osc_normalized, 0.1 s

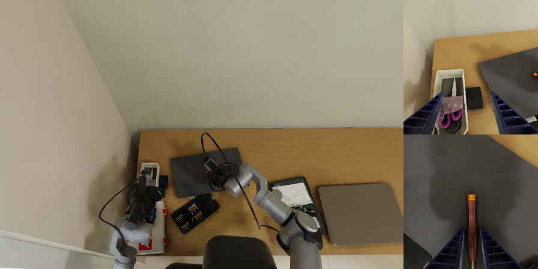R 477 21 33, 31 39 -87, 78 -63 0, 25. L 414 274 165, 84 -5 -54, -6 -100 0, 70. Camera 62 47 1297, 45 3 -89, 6 -100 0

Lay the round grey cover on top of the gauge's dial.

[0.002, 0.001, 0.008, 0.000, 0.000, 0.000, 0.50, 0.000, 0.000, 0.000, 0.000, 0.000, 0.000, -0.36]
